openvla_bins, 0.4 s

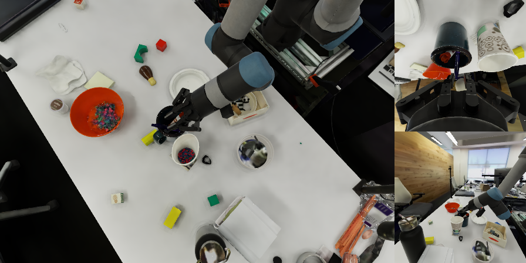R -73 -31 701, -74 39 54, 27 92 -29, 25. Camera 806, 0 -28 -96

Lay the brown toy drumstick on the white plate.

104 65 145 112 201 174 189
